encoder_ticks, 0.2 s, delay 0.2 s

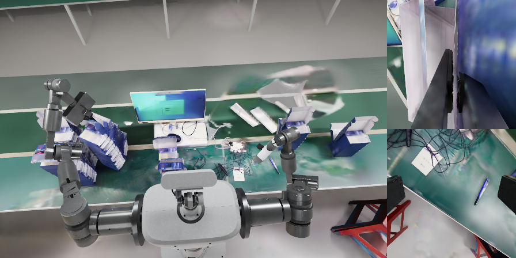R joints 133 -60 -92 -114 42 139 -19, 391 -432 319, 21 0 -98, 63 -77 14, 94. L joints -154 -62 115 -70 -61 120 97, 584 518 484, -3 -28 -96, -88 47 -11, 2. Camera -178 -5 1556, 53 -3 -85, -6 -100 -1
3559,1360,998,752,2530,3627,1830,94,298,1346,3354,1253,1349,3410,3147,2

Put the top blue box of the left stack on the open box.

3559,1360,998,752,2530,3627,1830,93,293,1357,3339,1207,1324,3450,3113,0
